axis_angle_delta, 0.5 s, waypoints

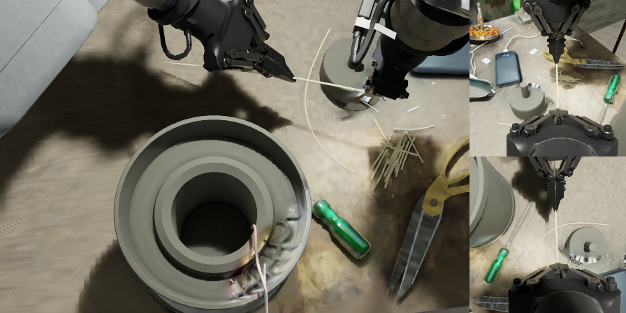R 402 -240 116, 5 7 -100, 83 -55 0, 1. L 453 -161 95, -40 -62 -67, -83 56 -2, 1. Camera 132 -2 871, 30 -8 -95, -27 -96 0

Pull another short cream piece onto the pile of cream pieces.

right position: -1.8 -3.0 -1.3; rotation: 0.86 -0.50 -0.01 0.9; gripper: 0.0
left position: -0.1 0.0 0.0; gripper: 0.0
